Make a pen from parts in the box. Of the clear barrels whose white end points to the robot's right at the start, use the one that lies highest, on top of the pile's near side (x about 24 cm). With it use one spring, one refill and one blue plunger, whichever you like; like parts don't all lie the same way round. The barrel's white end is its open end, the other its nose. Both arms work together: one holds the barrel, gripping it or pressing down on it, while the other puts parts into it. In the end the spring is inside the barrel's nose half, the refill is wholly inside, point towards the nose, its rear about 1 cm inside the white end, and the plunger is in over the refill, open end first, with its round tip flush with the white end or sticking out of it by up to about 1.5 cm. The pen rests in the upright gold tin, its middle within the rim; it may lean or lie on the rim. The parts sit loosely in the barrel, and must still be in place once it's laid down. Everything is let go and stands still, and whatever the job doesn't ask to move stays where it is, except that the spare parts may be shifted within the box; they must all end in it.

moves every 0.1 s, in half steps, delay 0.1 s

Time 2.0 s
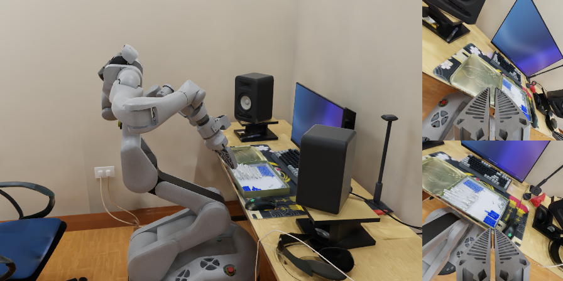C520 R525671641548586516563479425006e443603564 L513674744578561484534439429014e365639783

R556474509496496499500e569520521 L520502479517520505500e570468577
R556474513496494499500e569528527 L518506478517522505500e578452586
R555472517499494498500e561522527 L517504484519522505500
R553472519499496496500 L517506484517522505500
R534492511498496501500 L520504481517524505500e584436565
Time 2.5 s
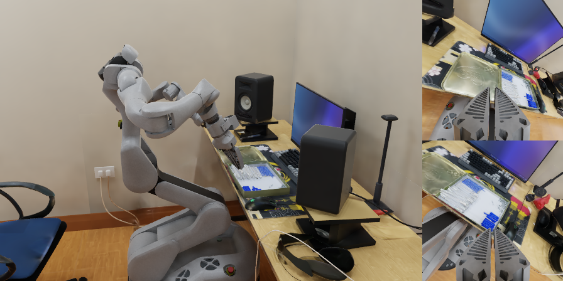C520 R532672643544589514566479428006e455608568 L516676737571568480522451416014e382632798

R524500511499496504500 L517504484517520505500e580424563
R524502511498496506500e533494517 L519502491519520505500
R522508510496496505500e535490516 L521502485517522505500
R533492509498498501500 L524498490516520502500
R527498507497496503500 L522498489516522502500e577424527
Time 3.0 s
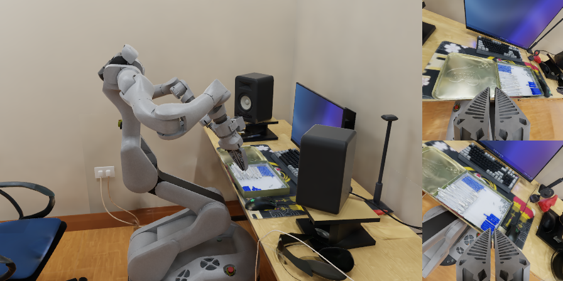C520 R536675645538591514569481430006e464610573 L518679731562575476508463407014e401619809

R523506508498496506500 L521500485517524505500e585424523
R520508510498496506500e527488514 L528492497516518502500
R520508510498496506500e528474512 L533484494516520500500
R528498510497496503500 L524494482516524502500e579464501
R528496510498498501500 L531484486513520499500
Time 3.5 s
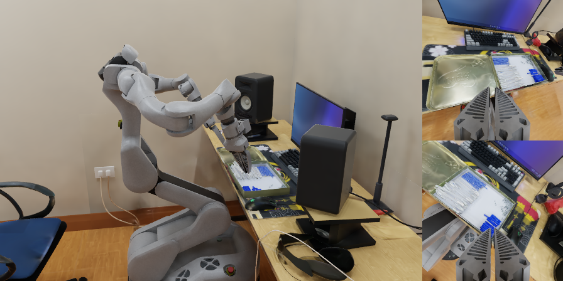C520 R540679647532594512573484433006e471609578 L519683726551582474491475403014e419608812

R526500509499496504500 L534480491513520499500
R525506509498496506500 L522494479515526504500e579460491
R525498509499498504500 L527486485512522501500e571460490
R524498511497496503500 L537474485511522499500
R523506508496496507500 L521494477514526504500
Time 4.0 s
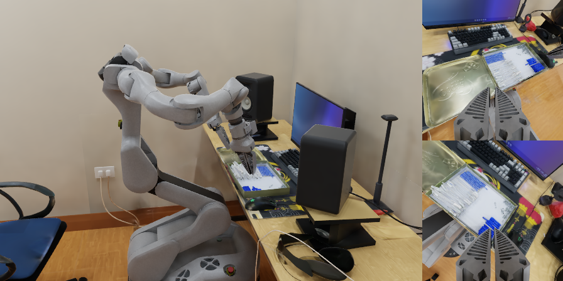C520 R544682649526596511575487436006e477604582 L523684722543587475473486405014e436601810

R526498509 L517496476511522505500e566468479
R528498512499496504500 L523490477512522503500e565462476
R520510510496494507500e527470522 L525490478514526504500
R520502510496496505500 L519492476510522503500
R527496514499498502500 L513496475509522505500
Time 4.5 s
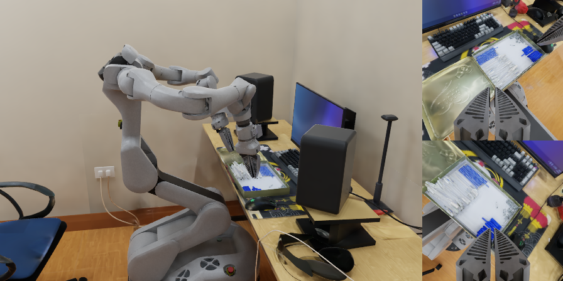C520 R548686650519598509578490439006e484598587 L526686716533592477454494411014e452596804

R522510510498496506500 L509506474512526508500e566458458
R515510506498496508500 L511500474511522507500e556450462
R518506511498496508500 L526486480510522501500
R520508510496496507500e525472532 L521496477514528504500
R516506509496496505500e520472526 L510504478511524505500e549462449
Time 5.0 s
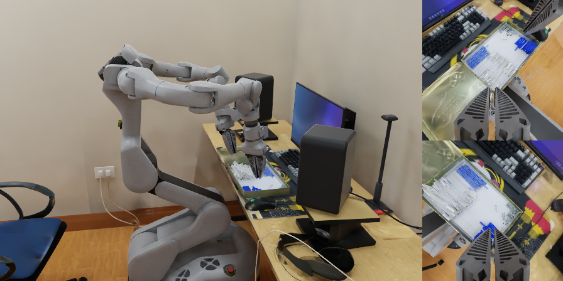C520 R552689652513599508581494441006e489595593 L527688711522595480438498422014e465589794

R527498516499496502500 L511502476511522507500e546456446
R525504513499496504500 L520494479511524505500
R518510511498498506500 L517498478511522505500
R516510511498498506500e518468532 L506504477511520505500e535448441
R516508511496496505500e518462532 L510500480509520505500
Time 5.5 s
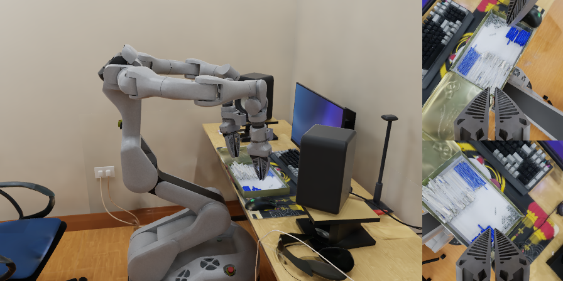C520 R555693653507600505582497443006e493591600 L528691706512598486424500435014e476582781

R528492518499496502500 L520490479508518502500
R523496515 L511496484508516502500
R512504508499498502500 L509496484508516502500
R511506505497498503500e511472528 L508498488508514502500e512460449
R513506506e512468530 L509498488508512502500
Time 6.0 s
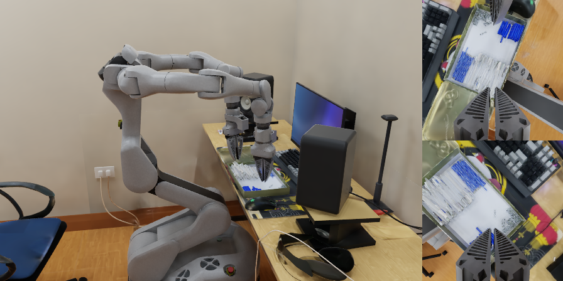C520 R557695655503600504584500445006e496587606 L529692702506599492415501447014e481572768

R523492515500498500500 L514494485506512502500
R515496512 L508498488503510503500
R511502505499498502500 L505500491504508501500e501460457
R507502504 L506500493504506501500e500454456
R505504504499498502500e505484518 L514486485502508499500
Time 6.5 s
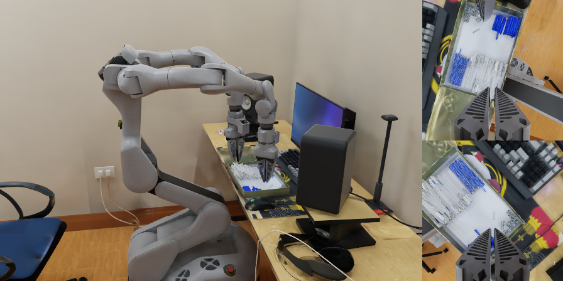C520 R560695656501600503584501446006e498583611 L529694701502600496411500455014e482565758

R504504501e505482518 L511490489502508499500
R512494509 L506498493502506501500
R510496509500498500500 L505500495504506501500e495470459
R505502504 L508500494504506501500e494464453
R505502504499498502500 L512490485501506498500
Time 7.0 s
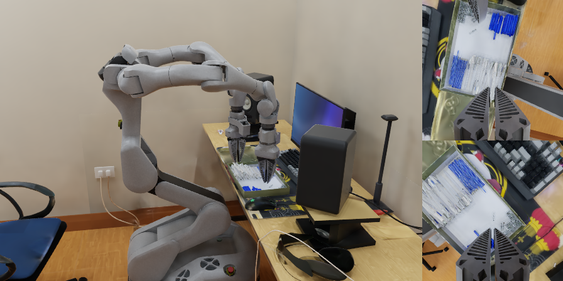C520 R561696657500600503585502447006e499581614 L530694700501600499408500460014e482560750

R504504501 L508494488501506498500
R504506501 L505500495502506501500e494482467
R504506501499500502500e503492518 L505500495504504501500e493480459
R504506501e505492520 L509492488502506501500
R510496509 L503496488502506501500
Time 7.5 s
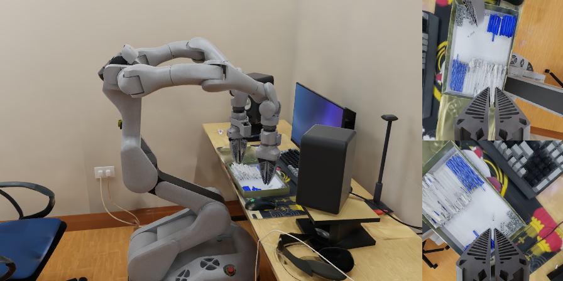C520 R561698656498600502585503447006e500581617 L531693698500600500407500464014e481556742

R506498508499498502500 L505498495502506501500
R505502504 L505500495502506501500
R505502504 L507500498e493490473
L505498497e493490479
L506492493
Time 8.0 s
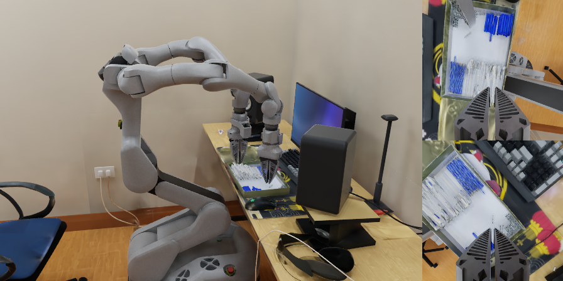C520 R563697658497600502585504448006e500581620 L531694698499600502405499467014e480555737

L502496494
L501498496
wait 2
R500502500500500500508
R501502502500500500508
R503504503500500500505
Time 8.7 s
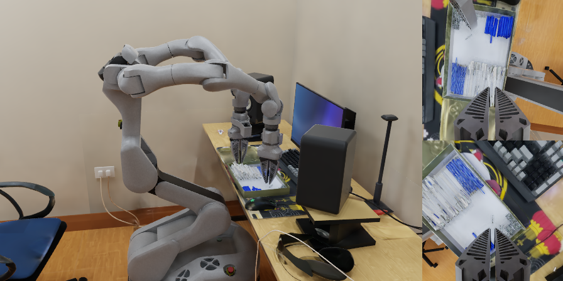C520 R563697658497600501585504448011e500581620 L532693697499600502405500468014e480554737

R503504505
R501504504
R501502504
R503502505
R503502505
